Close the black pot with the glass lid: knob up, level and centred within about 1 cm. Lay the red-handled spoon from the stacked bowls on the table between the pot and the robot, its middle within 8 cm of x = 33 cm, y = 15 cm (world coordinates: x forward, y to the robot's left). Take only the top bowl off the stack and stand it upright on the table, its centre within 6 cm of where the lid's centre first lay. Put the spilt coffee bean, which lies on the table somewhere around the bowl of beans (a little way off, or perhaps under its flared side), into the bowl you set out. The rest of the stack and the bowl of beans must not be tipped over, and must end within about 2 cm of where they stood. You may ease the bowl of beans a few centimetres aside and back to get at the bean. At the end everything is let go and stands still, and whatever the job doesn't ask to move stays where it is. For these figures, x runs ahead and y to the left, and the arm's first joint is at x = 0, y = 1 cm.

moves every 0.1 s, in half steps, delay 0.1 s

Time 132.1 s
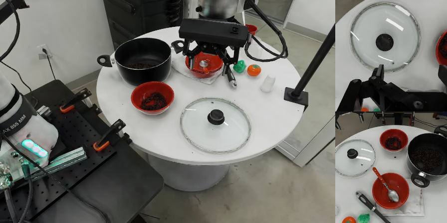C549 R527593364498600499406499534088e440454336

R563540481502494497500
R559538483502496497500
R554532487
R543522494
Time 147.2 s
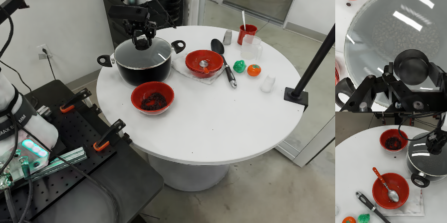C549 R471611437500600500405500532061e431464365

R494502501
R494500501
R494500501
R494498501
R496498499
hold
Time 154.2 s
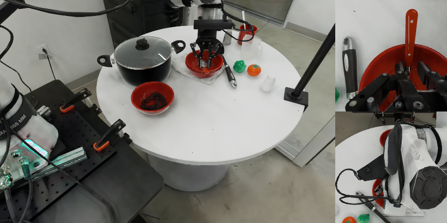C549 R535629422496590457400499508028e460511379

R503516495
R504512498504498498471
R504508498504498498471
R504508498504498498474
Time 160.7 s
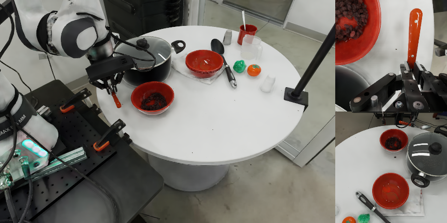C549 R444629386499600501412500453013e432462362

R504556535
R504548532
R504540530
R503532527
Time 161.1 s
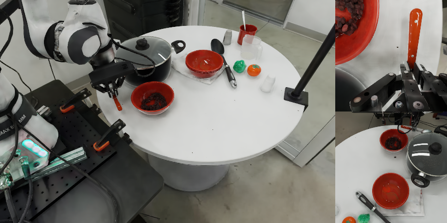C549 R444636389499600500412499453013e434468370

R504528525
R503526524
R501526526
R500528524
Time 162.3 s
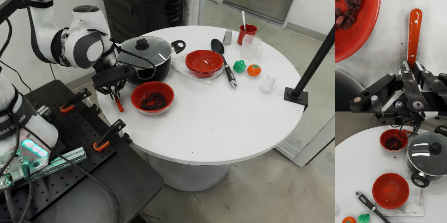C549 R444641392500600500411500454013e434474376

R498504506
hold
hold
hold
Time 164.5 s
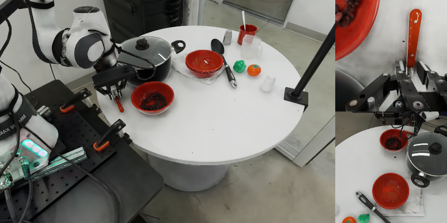C549 R443642393500600500411500455026e433474376

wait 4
R498462499
R498424499
R512382501
R525352503
R549354503503504500495
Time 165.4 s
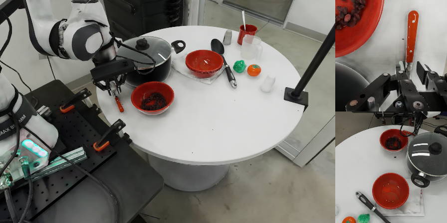C549 R444635394500600499410499456026e431467369

R570366501503510500495
R586402500502522497500
R593434500501532496500
R571466504501530496500
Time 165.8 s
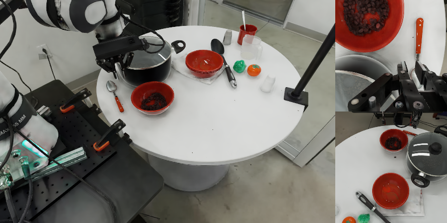C549 R455616394500600500407500463021e428454350

R571488514500530497500
R578500521500532497500
R594504523498534496500
R578508521500526497500
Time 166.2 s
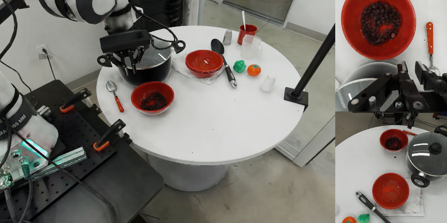C549 R465611394502600500403502477021e428452345

R583514522500526497500
R586518524498528499500
R599520526497532498500
R583520525497526498500
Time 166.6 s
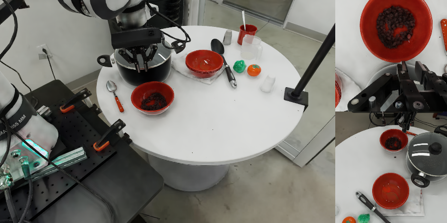C549 R476610396503600500401503490021e430453346

R586522527498526496500
R590522529498528496500
R600522532498532496500
R584520527497526498500
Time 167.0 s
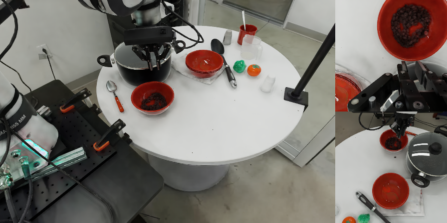C549 R487610398505600499400505503021e434456349

R588522531497526498500
R592522533497528498500
R603522539498532496500
R584524533498526496500
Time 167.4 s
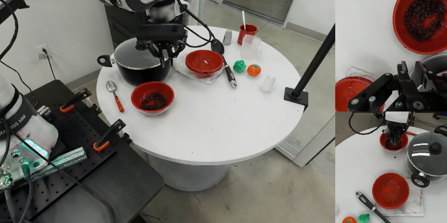C549 R498609400505600498401506516021e438458351

R588524535498526496500
R591526538498528496500
R602524543498532496500
R585524536498524496500
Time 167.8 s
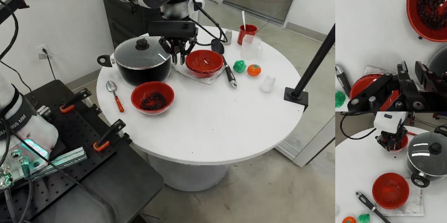C549 R509609404506600497405507529021e442462355

R588526538495526497500
R591526540495528497500
R601526547496532495500
R583526542496524495500
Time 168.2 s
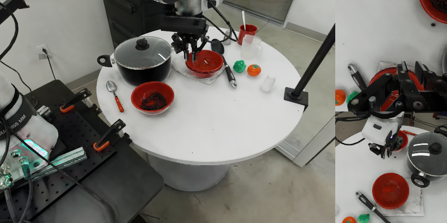C549 R520609408506600496409507541021e445467358

R588528543496524495500
R591528545496528495500
R600526549496530495500
R586526541496524495500
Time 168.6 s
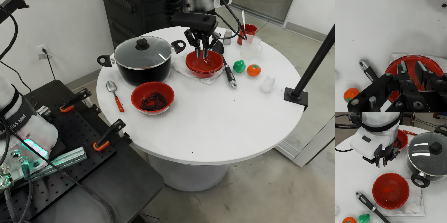C549 R531608412507600495415509552021e449472362

R581532541496524495500
R574534538496524495500
R571534535496522495500
R564534534496520495500
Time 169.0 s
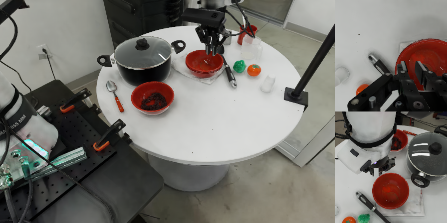C549 R540609416507600494422509562021e453478365

R555532529496516495500
R543538523496510495500
R533542519497506498500
R527544514
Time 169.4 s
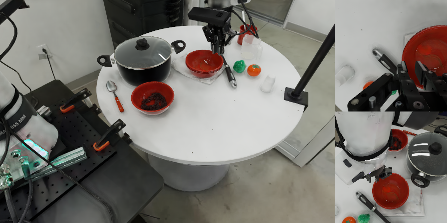C549 R546610419508599493427510567021e456483368

R524544512
R522544513
R520544514
R517540514
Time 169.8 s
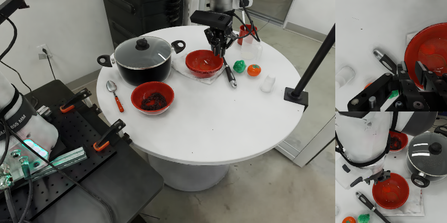C549 R547613419507599493427510568021e457486368

R515534513
R514528515
R512524514
R512524514
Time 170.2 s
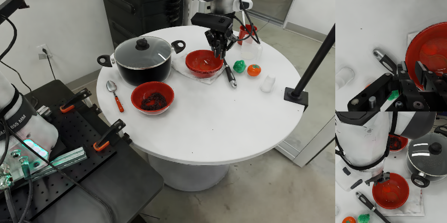C549 R548615419507599492427510568021e458488369

R509522511
R506518509
R505510506
R502502504
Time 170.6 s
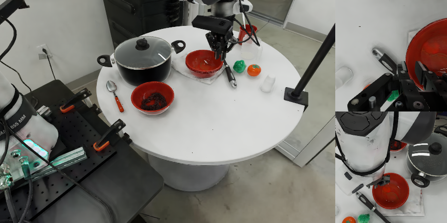C549 R549618420508599492428511568021e459491370

R500496503
R498494499
R497494498
R496496495
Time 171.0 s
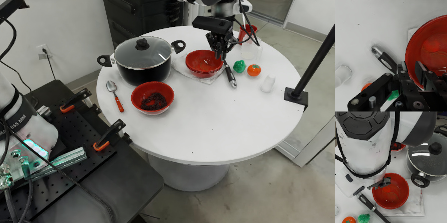C549 R550618421508599492428511568021e459492371

R496496495
R496496495
R496496495
R495498497
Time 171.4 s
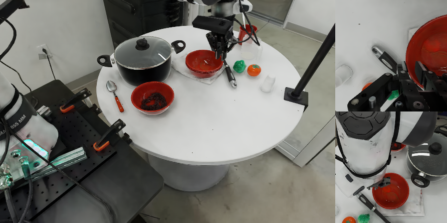C549 R550618421508599492428512568021e459492371

R495498497
R495498497
R495498497
R495498497
R495498497
R497496498
R496496499
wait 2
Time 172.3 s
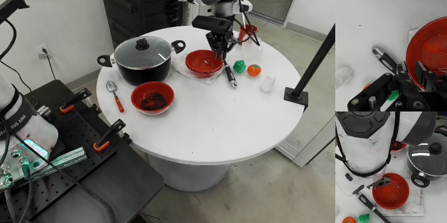C549 R550617420508599492428512568021e459491371

hold
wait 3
R504520501
R506534499
R508544499
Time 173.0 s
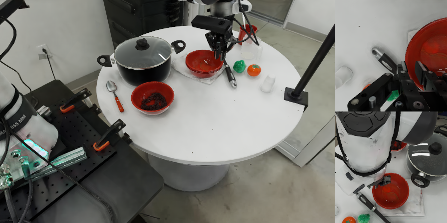C549 R549618420508599491428512568021e459491371

R512544501
R515544503
R519540508
R520536509
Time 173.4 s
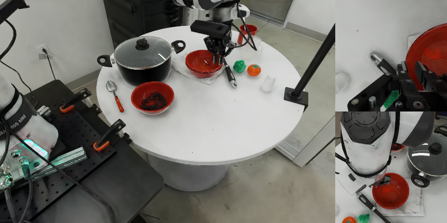C549 R548622419507599490428512568021e459492371

R522536511
R524534512503500495500
R526536511503500495500
R526534511503500495500
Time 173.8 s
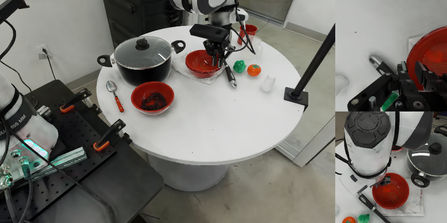C549 R547625418507599490427512568021e460494372

R525528513
R527522514
R527518514
R527516514505500496500
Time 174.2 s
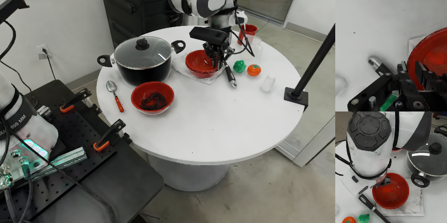C549 R547627418507599490427512568021e460495372

R525516513
R522516511
R513514509
R506508509
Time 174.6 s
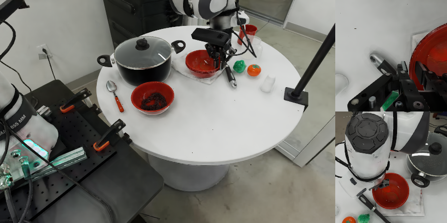C549 R550628419509599491428513568021e461497372

R500502507
R498498506
R496494502
R496496499
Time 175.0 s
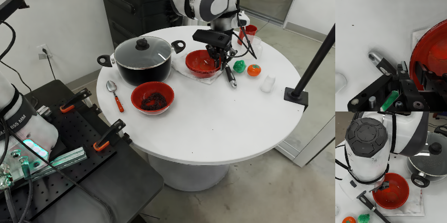C549 R551629420509599492428512568021e462499372

R495496497
R496496495
R496496495
R496496495
R495496497
R495496497
R495496497
R495496497
R495496497
R495498497
R495498497
R495498497
R497500498
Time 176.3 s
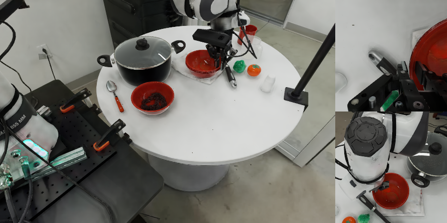C549 R551629420509599492428512568021e462498372

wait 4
R500498500
R500496500
R500496500
hold
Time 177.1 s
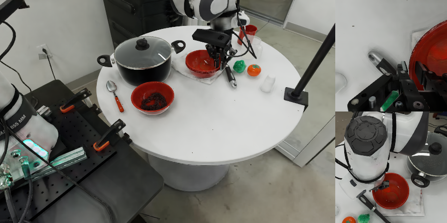C549 R551629420509599492428512568021e462498372

R500498500500500500479
R500498500500500500479
R498500499500500500481
R498500499500500500491
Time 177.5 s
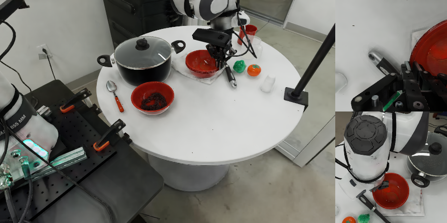C549 R551628420509599492428512568008e462498372

R498500499500500500494
R500500500500500500494
R500500500500500500494
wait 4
R500492500
R500484500
R500474500500500503494
R500464500502500504494
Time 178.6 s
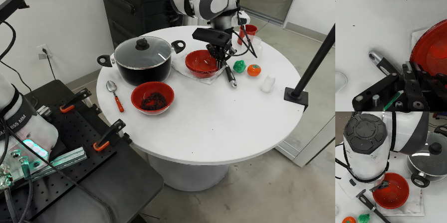C549 R551627420509599492428512568006e462497371

R497444500511500513494
R497426500518500520495
R498424499519502521495
R501426498519502521495
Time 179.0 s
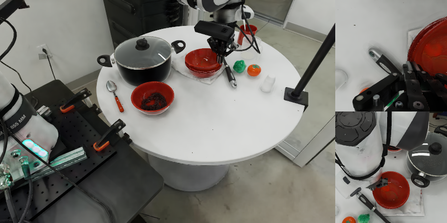C549 R550620420503600496427505568004e462493369

R501450498514500512496
R498476503509500509496
R497494505
R495504507
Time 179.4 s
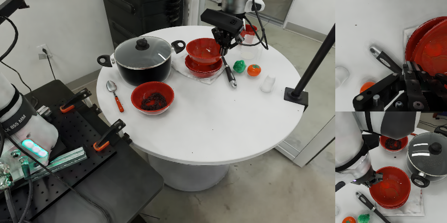C549 R551612419497600503427496568004e464488363

R499506504
R503504502
R506502502
R507502500
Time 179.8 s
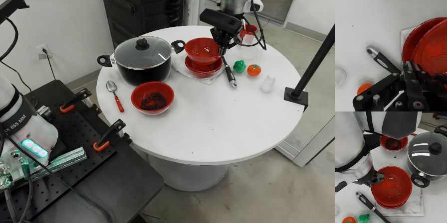C549 R550612420496600503427495568004e464488363

R506502502
R506502502
R505502503
R504502505
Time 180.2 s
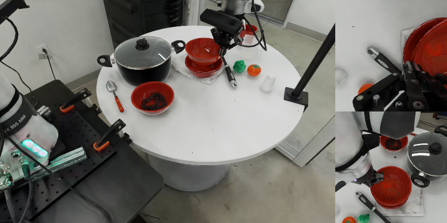C549 R550612420495600504427494568004e464488363

R504502505
R505502503
R505502503
R504502501
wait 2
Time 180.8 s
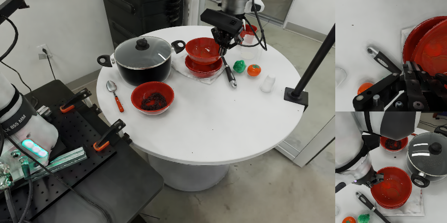C549 R550612420495600504427494568004e464489363

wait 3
R499466487
R500434476
R499440446
R497452417
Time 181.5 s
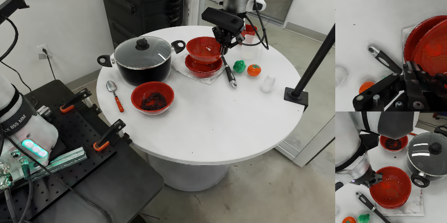C549 R551610419495600504427494568004e464488362

R491476395
R483492410
R480504410
R482508411
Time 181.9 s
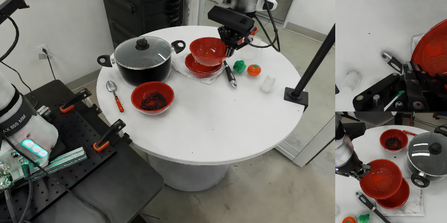C549 R553607408494600504428493569004e464483357

R482510404
R484504422
R485502418
R485502414
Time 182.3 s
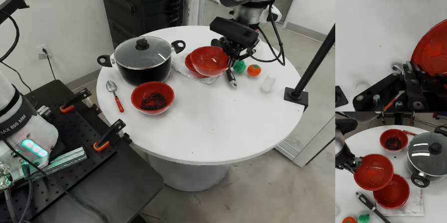C549 R553610396493600503427493568004e465481353

R485504404
R485500421
R485502418
R486502416
